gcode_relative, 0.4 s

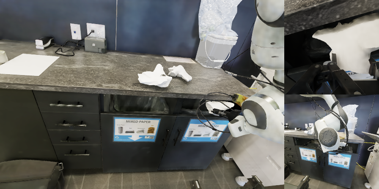R 565 -156 -84, 87 3 -49, -11 -96 -24, 51. Camera 28 382 368, 82 -15 -55, -10 -99 13

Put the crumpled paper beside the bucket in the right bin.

G91 G1 X43.2 Y3.0 Z-12.5 A-0.2 B-3.9 C1.5 S10.3
